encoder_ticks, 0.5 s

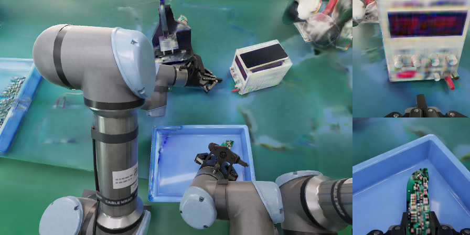R joints 7 -74 -150 -64 60 123, 244 -84 67, 53 -21 -82, -37 -93 0, 32. L joints -91 -136 -116 17 34 50, 586 -62 38, 30 -84 -45, -94 -34 0, 1. Camera 85 -9 764, 39 13 -91, 15 -99 -7
2124,1202,346,1318,2730,3444,32,1014,499,725,2244,2430,2616,1

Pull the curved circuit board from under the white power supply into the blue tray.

2137,1096,306,1458,2734,3459,44,1014,499,725,2244,2430,2616,0
